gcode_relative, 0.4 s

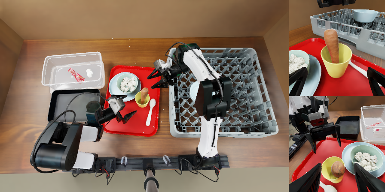R 358 -32 188, -30 90 -33, 95 27 -13, 53. L 278 78 109, 49 -84 -24, -86 -50 1, 94. Camera 34 8 862, 35 -1 -94, -3 -100 0

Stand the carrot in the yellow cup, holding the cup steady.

M2
